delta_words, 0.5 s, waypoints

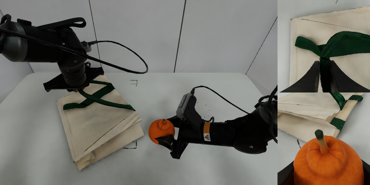R 69 422 267, -77 52 38, 47 5 88, 66. L -207 330 379, -28 85 45, 87 3 49, 13. Camera 496, -1 69 73, 100 1 0

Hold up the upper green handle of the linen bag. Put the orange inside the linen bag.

R right 5 down 2 away 75 tipaway 2 ccw 9 tipleft 3 close 6 L right 14 up 75 away 5 tipaway 3 cw 2 tipleft 1 close 6
